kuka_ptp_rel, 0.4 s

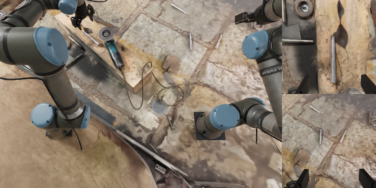R joints -73 -53 -111 -79 83 15, 367 -488 551, 48 0 -88, 0 -100 0, 88. L joints -89 -107 -96 -68 90 -46, 583 305 269, -1 0 -100, 74 -67 -1, 88. Camera -222 -30 1213, 36 0 -93, 1 -100 1

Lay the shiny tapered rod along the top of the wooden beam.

END
